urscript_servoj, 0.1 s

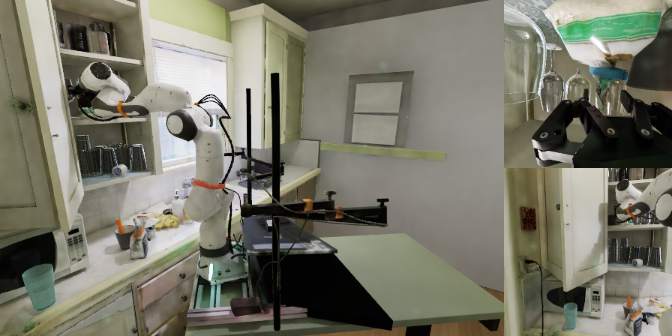R joints -34 -3 8 -85 -48 150 50, 638 -345 779, 64 -73 -22, 75 66 0, 60. Camera -94 1001 715, -7 -97 -23, -100 8 0
servoj([-0.5918, -0.0542, 0.1419, -1.4907, -0.8373, 2.6220, 0.8757])
rq_move(83)

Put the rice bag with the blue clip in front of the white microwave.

servoj([-0.5969, -0.0420, 0.1372, -1.4818, -0.8392, 2.6475, 0.8727])
rq_move(80)
